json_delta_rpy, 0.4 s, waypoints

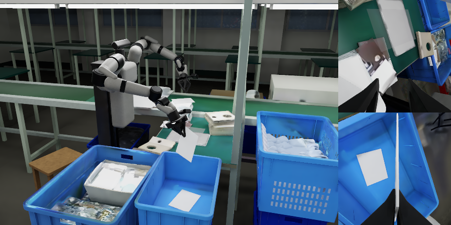R 515 -362 198, 49 0 -87, 82 -35 46, 2. L 318 315 231, 29 -73 -62, -29 -69 67, 36. Camera 898 -1663 812, -31 89 -34, 94 33 0

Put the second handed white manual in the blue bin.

{"right": {"position": {"x": 13.6, "y": -55.6, "z": -14.5}, "rotation": {"roll": -11.7, "pitch": -4.2, "yaw": -7.2}, "grip": 0.00}, "left": {"position": {"x": -19.3, "y": 56.7, "z": -10.6}, "rotation": {"roll": 4.6, "pitch": 10.6, "yaw": 7.0}, "grip": 0.41}}
